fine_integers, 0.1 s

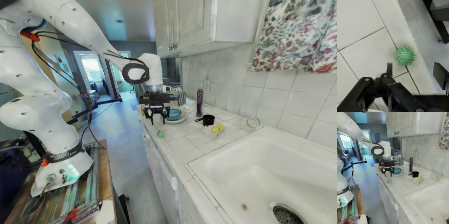R 429 -110 300, 0 0 -100, -84 54 0, 61. Camera 214 -600 585, 46 80 -38, 85 -52 -7
42879,-10992,30047,15022,-27555,50,6110

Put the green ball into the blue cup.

43227,-10992,29892,15156,-27517,-19,6179
